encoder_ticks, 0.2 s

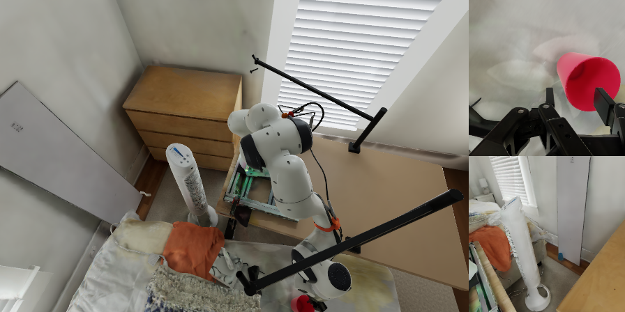R joints 108 40 16 -105 -27 146 97, -361 554 52, 1 11 -99, -71 70 7, 46. Camera -96 664 1097, 16 -53 -83, -96 -29 0
3275,2509,2234,854,1740,3710,3148,46

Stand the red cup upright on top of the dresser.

3282,2509,2228,863,1742,3680,3147,45
